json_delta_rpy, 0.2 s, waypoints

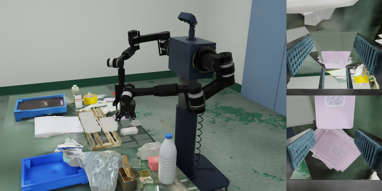R 450 -119 62, 3 8 -100, 99 -15 2, 63. L 466 6 54, -6 -54 -84, 99 -15 3, 63. Camera 954 1670 866, -33 -88 -34, -94 35 0

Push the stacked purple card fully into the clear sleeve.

{"right": {"rotation": {"roll": 0.1, "pitch": 0.6, "yaw": 0.3}, "grip": 0.49}, "left": {"position": {"x": 2.0, "y": 1.5, "z": -0.8}, "rotation": {"roll": -0.1, "pitch": 0.0, "yaw": -0.1}, "grip": 0.67}}
